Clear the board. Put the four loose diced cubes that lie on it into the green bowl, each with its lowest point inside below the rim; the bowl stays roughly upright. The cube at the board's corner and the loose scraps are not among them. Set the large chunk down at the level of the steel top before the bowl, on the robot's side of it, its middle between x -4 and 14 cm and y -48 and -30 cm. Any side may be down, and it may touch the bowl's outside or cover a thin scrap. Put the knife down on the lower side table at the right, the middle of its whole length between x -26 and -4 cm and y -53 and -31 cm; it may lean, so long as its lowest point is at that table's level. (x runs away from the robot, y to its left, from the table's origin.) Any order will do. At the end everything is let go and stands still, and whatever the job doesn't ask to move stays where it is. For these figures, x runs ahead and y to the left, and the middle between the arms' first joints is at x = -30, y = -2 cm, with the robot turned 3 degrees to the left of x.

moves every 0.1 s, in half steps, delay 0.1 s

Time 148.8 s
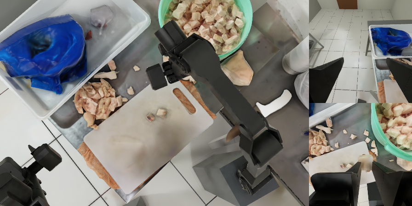C580 R519744322488598517593505538018 L415722255450565557575500566086

R530496621523500505500
R528506620521500504500
R530510619520502502500
R525534596510502499500
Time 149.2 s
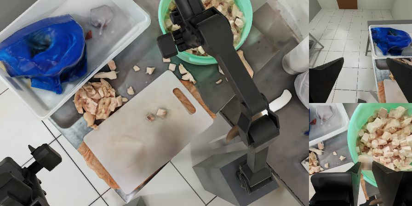C580 R525745343485594530593503538018 L415722255450565557575500566086

R518558570498500496500
R508564535489500495500
R504556514487500493500
R500530502492500497500
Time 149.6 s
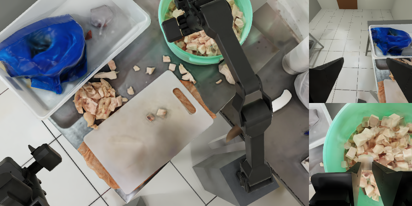C580 R528757355488595527593501538018 L415722255450565557575500566086

R500512500
hold
hold
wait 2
R500498500500500500523
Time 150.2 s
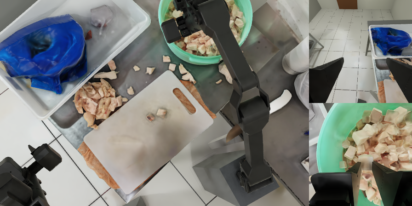C580 R528759355488596526593501538018 L415722255450565557575500566086

R500498500500500500523
R500496500500500500513
R500498500
R497468494506504503500
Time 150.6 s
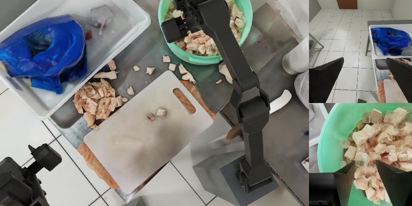C580 R528758355488596526593501538042 L415722255450565557575500566086

R494440487513506509500
R480438446504526516500
R467448409488544519500
R458476384474556517500
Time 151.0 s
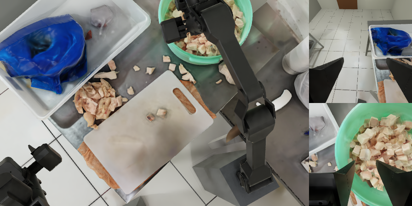C580 R524747346485594530597509521042 L415722255450565557575500566086

R460492378467560514500
R458516378467560510500
R456530382468556506500
R455552392474548501500
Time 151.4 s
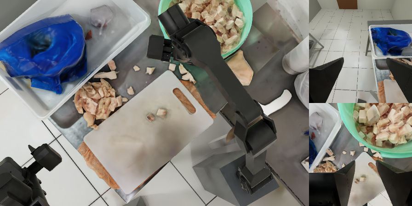C580 R517747324489598517597514482042 L415722255450565557575500566086

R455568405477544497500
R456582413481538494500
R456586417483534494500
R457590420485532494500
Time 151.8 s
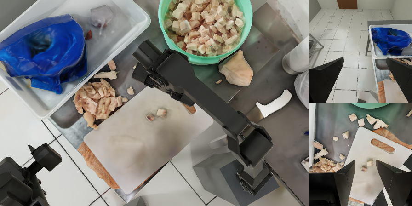C580 R508760305496600505588506453042 L415722255450565557575500566086

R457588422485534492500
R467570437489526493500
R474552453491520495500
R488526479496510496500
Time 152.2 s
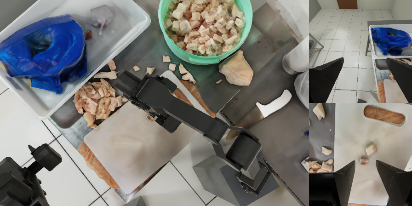C580 R501776291502600498577497436042 L415722255450565557575500566086

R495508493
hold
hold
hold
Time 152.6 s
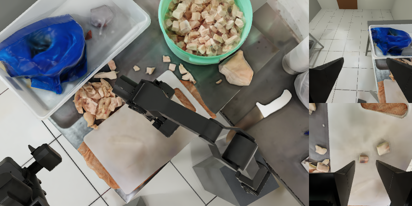C580 R500778289503600497575495434042 L415722255450565557575500566086

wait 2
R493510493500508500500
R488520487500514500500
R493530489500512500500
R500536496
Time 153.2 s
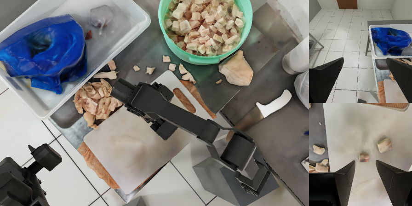C580 R498780287503600497571496430042 L415722255450565557575500566086

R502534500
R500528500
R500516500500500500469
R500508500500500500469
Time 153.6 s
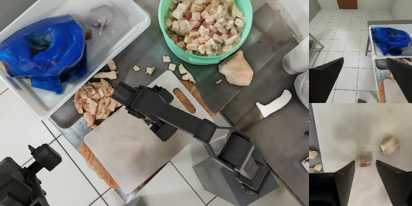C580 R498786287503600497570496429035 L415722255450565557575500566086

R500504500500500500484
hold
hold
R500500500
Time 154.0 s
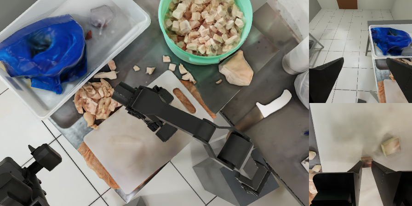C580 R498787287503600497570496429015 L415722255450565557575500566086

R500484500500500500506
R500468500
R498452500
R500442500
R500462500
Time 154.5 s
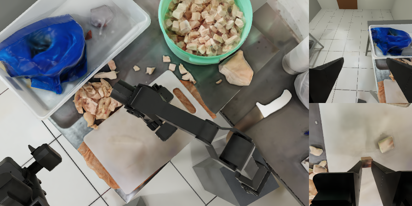C580 R498780287503600497570496429015 L415722255450565557575500566086

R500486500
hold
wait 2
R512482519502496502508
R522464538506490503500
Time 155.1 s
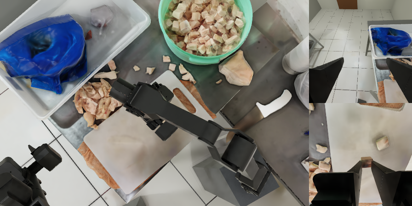C580 R498776288503600497571496430015 L415722255450565557575500566086

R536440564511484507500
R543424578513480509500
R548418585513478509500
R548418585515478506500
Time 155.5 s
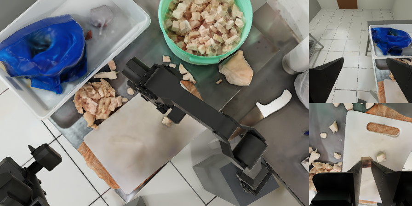C580 R505765300498600503578504438016 L415722255450565557575500566086

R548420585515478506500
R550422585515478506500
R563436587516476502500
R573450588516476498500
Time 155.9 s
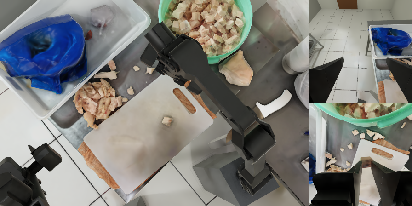C580 R515750318491599512586514451016 L415722255450565557575500566086

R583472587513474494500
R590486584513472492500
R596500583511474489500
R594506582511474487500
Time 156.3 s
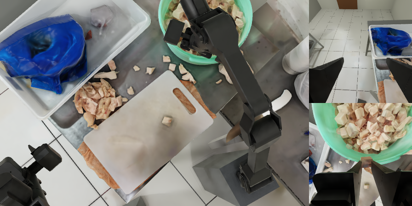C580 R532745336491598519594515469016 L415722255450565557575500566086

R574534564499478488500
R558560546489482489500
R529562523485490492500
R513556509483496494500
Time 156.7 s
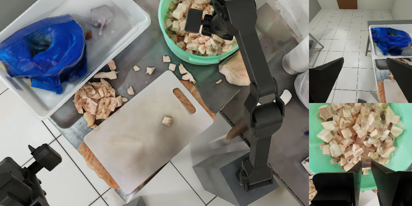C580 R546753347495599515598508483016 L415722255450565557575500566086

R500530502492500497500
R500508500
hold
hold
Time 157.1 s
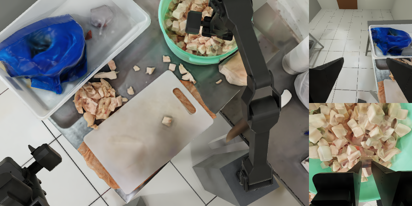C580 R547758347496599509598505483016 L415722255450565557575500566086

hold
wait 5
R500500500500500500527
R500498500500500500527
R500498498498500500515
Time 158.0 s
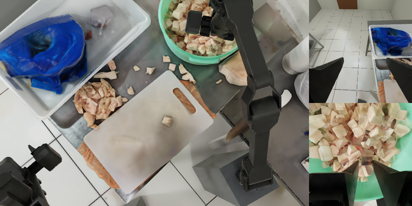C580 R547758347496599510598505483037 L415722255450565557575500566086

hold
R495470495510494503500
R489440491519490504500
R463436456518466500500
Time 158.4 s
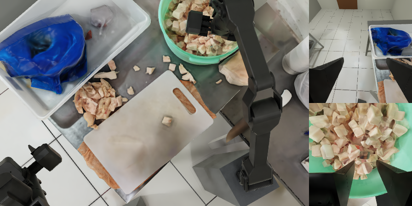C580 R546754347495599513599507485043 L415722255450565557575500566086

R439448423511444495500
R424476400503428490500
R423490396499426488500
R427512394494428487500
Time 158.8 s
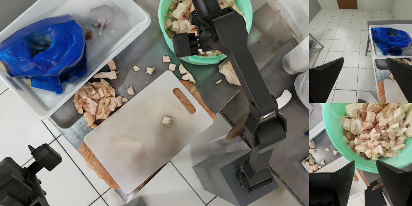C580 R532745329491598516595503531043 L415722255450565557575500566086

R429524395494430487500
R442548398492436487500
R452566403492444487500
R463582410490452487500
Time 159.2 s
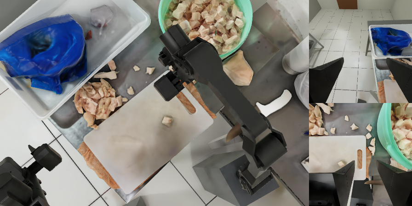C580 R521752311493599508575500567043 L415722255450565557575500566086

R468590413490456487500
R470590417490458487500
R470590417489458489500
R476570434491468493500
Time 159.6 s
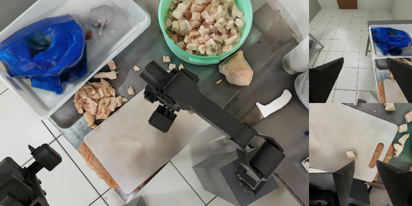C580 R515769293500600501550500586043 L415722255450565557575500566086

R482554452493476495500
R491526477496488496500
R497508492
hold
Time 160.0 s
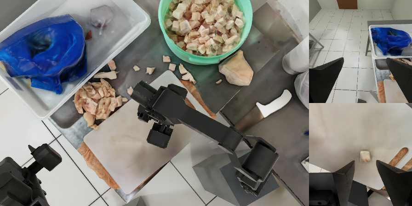C580 R512778285503600497538502593043 L415722255450565557575500566086

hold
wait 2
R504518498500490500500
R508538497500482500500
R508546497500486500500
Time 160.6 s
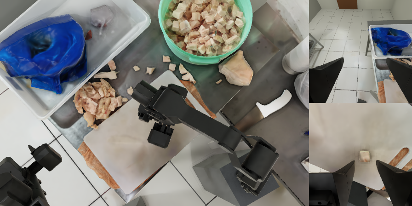C580 R513781285504600496532502595043 L415722255450565557575500566086

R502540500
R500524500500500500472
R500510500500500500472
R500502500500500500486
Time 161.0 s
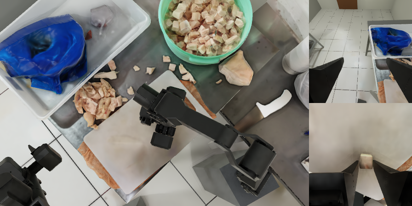C580 R513787285503600497530502595022 L415722255450565557575500566086

R502504498
R500502500
R500500500
R500484500
R500470500
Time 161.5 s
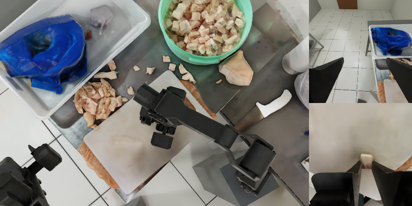C580 R513786285503600497530502595017 L415722255450565557575500566086

R500452500
R498442500
R500462500
R500488500
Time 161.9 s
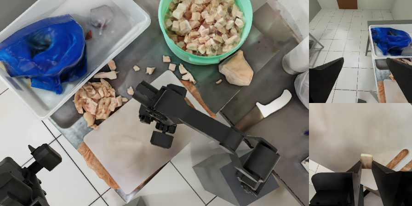C580 R513778285504600496530502595017 L415722255450565557575500566086

hold
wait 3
R508480519504502502495
R513458541507504505508
R522434568509508507500
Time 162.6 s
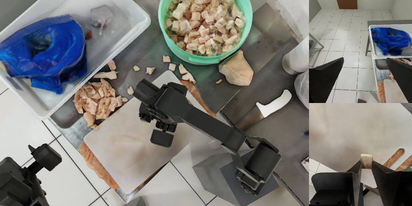C580 R513775287502600498531502595017 L415722255450565557575500566086

R528418583511508509500
R530410589513508509500
R532412589513508509500
R533418591513508509500
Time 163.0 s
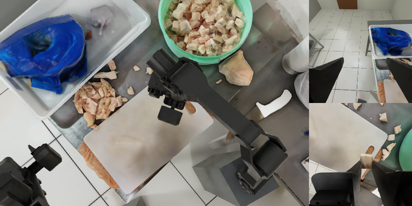C580 R519759304496600505536497593017 L415722255450565557575500566086

R535422595513510509500
R538440604515510508500
R543456612517512508500
R546482616515512506500
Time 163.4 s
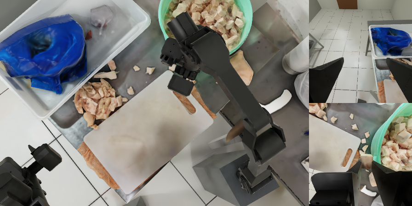C580 R526746324491598515543490590017 L415722255450565557575500566086

R548498617515514504500
R539532596504512500500
R529558573494508497500
R514564537485504496500
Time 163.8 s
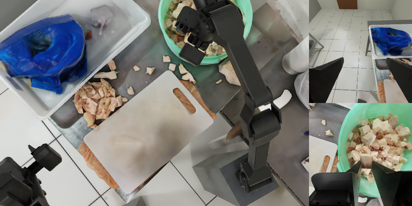C580 R535749345491597521551486585017 L415722255450565557575500566086

R508556515485502494500
R500530502490500497500
R500508500
hold
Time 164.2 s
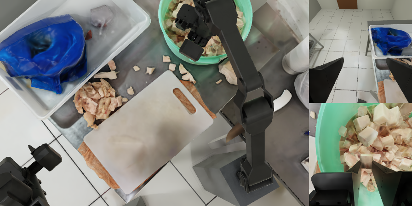C580 R536758348494599513551492585017 L415722255450565557575500566086

hold
hold
R500498500500500500521
R500498500500500500521
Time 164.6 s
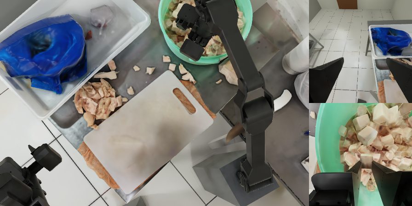C580 R536758348494599513552492585022 L415722255450565557575500566086

R500496502502500500511
R500498500
R500476500508500503500
R500452498515500504500
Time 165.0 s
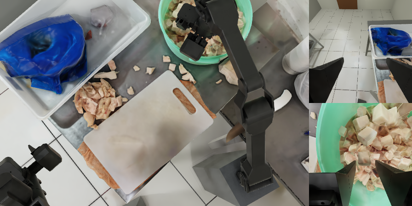C580 R536757348494599514552491585039 L415722255450565557575500566086

R510424481519500506500
R520408461519500508500
R531416436513500505521
R539432419506500501521
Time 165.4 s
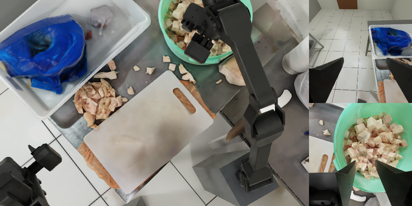C580 R539742343489596526552483584044 L415722255450565557575500566086

R537452421500500498510
R533464434
R518480464
R507494487
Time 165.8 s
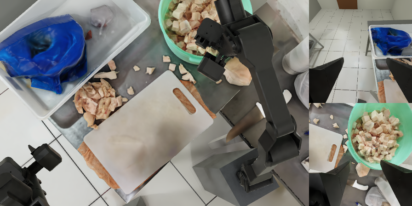C580 R545732329489596527552482583060 L415722255450565557575500566086

hold
hold
hold
hold
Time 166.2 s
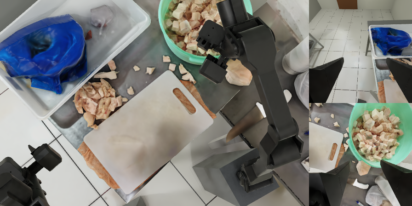C580 R545732328490596527552483583060 L415722255450565557575500566086

hold
hold
hold
hold
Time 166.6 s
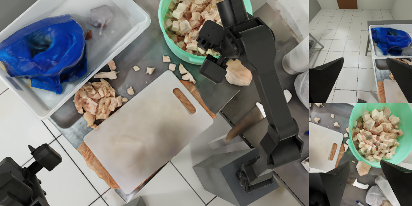C580 R545732328490596527552482583060 L415722255450565557575500566086

hold
hold
hold
hold
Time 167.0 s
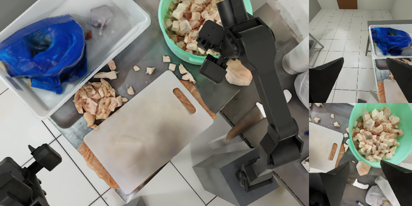C580 R545732328490596527552483583060 L415722255450565557575500566086

hold
hold
hold
hold
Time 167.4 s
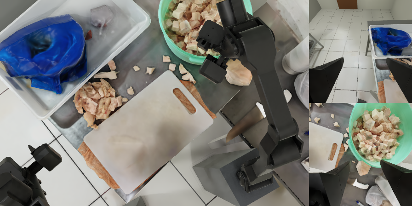C580 R545732328490596527552483583060 L415722255450565557575500566086

done
